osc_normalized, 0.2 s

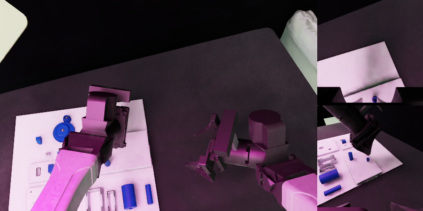R 335 -159 108, 56 72 -42, 79 -61 0, 73. L 455 15 67, 55 -27 -79, -46 -89 -1, 26. Camera 158 -2 769, 44 -15 -89, -32 -95 1

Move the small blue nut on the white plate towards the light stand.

[0.000, 0.000, 0.000, 0.000, 0.000, 0.000, -1.00, -0.012, -0.010, -0.031, 0.016, 0.010, -0.005, 0.28]
